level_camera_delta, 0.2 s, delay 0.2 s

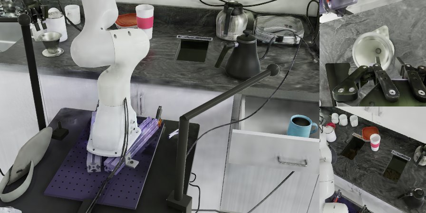R -550 691 1693, 26 93 -28, -89 34 30, 37. Camera 807, 0 56 83, 100 0 0

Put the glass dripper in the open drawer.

R497523495500500500501
